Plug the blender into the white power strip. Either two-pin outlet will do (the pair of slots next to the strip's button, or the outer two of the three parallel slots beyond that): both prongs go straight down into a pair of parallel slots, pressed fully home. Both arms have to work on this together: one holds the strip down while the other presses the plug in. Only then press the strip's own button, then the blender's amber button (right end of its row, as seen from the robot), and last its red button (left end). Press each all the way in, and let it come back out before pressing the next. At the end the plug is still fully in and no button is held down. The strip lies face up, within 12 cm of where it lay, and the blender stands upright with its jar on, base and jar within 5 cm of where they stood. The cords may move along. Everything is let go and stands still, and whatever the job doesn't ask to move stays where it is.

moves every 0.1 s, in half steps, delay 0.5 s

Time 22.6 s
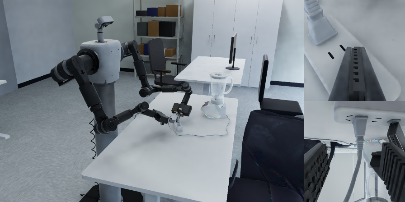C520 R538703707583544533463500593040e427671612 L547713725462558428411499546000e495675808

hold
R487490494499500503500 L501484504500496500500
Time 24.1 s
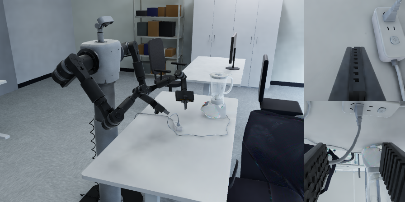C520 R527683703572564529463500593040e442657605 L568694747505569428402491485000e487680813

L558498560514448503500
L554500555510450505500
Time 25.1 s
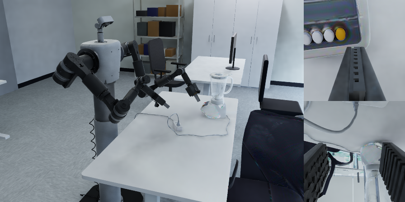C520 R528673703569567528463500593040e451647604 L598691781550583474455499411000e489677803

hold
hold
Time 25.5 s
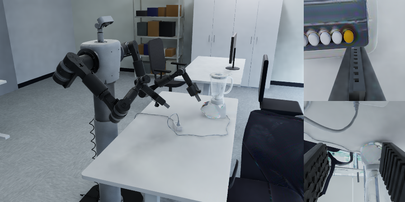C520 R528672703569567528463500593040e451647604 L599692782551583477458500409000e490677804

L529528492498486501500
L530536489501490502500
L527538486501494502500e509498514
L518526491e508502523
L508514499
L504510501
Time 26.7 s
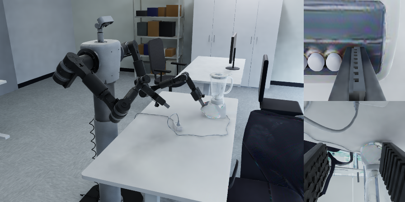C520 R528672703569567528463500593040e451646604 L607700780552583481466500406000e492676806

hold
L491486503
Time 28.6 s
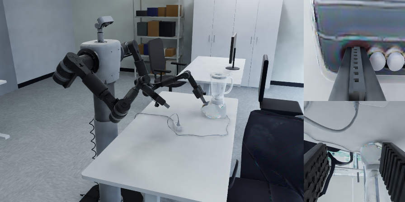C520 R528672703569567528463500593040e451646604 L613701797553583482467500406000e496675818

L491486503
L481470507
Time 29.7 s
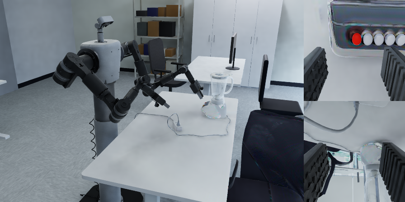C520 R528672703569567528463500593040e451646604 L606688799552584482467500406041e497675818

hold
hold
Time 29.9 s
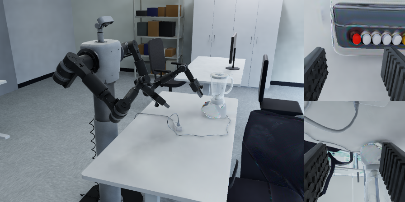C520 R528672703569567528463500593040e451646604 L606687800552583482467500406041e497675817

hold
hold
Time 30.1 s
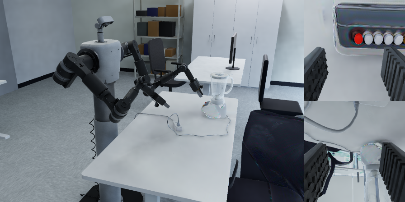C520 R528672703569567528463500593040e451646604 L606687800552583482467500406041e497675817

hold
hold
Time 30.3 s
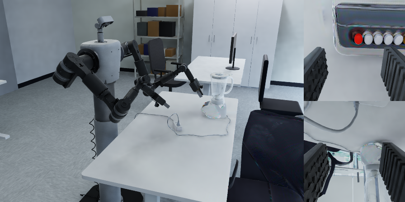C520 R528672703569567528463500593040e451646604 L606687800552583482467500406041e497675817

hold
hold
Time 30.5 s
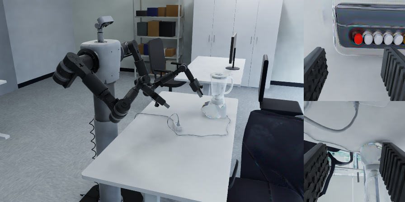C520 R528672703569567528463500593040e451646604 L606687800552583482467500406041e497675817

hold
hold
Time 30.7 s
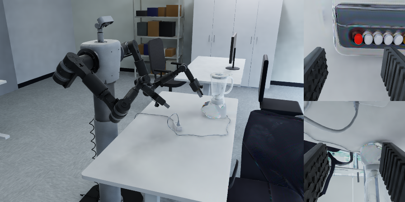C520 R528672703569567528463500593040e451646604 L606687800552583482467500406041e497675817

hold
hold
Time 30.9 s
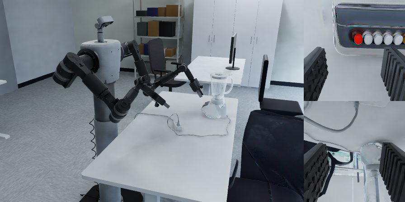C520 R528672703569567528463500593040e451646604 L606687800552583482467500406041e497675817

done
